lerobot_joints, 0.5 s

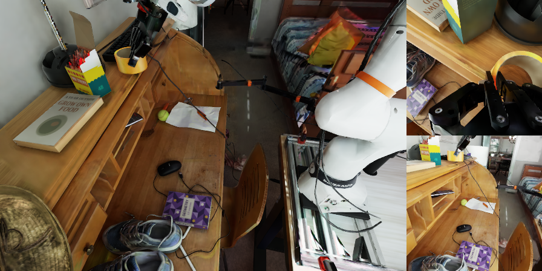R joints -95 17 86 -111 14 135 121, 661 -82 646, 46 35 -82, 62 -79 0, 12. Camera 327 443 925, 15 -68 -72, -98 -21 0
{"j1.pos": -94.7, "j2.pos": 17.2, "j3.pos": 86.3, "j4.pos": -110.9, "j5.pos": 14.0, "j6.pos": 135.4, "j7.pos": 121.5, "grip.pos": 14}

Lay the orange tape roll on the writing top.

{"j1.pos": -99.3, "j2.pos": 21.2, "j3.pos": 88.4, "j4.pos": -101.7, "j5.pos": 11.4, "j6.pos": 111.7, "j7.pos": 113.2, "grip.pos": 0}
